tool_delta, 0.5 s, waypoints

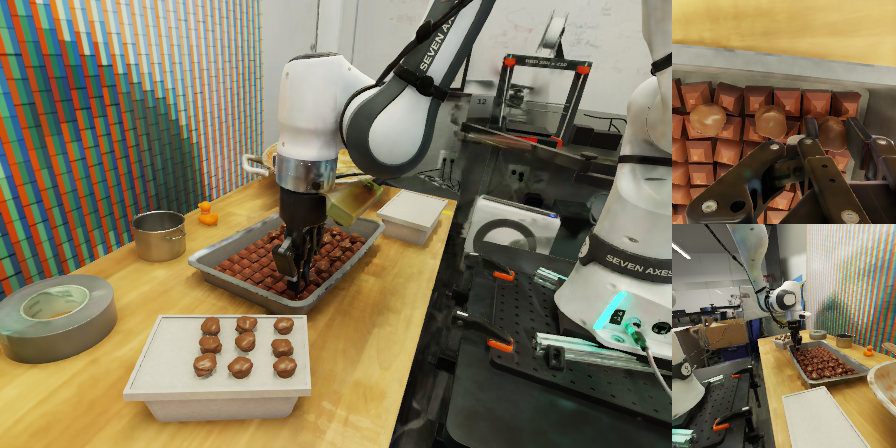R -28 364 532, -1 100 -2, -40 -2 -92, 23. Camera 414, 4 43 90, 100 -9 0

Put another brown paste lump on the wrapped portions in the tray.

R498504504502500499499
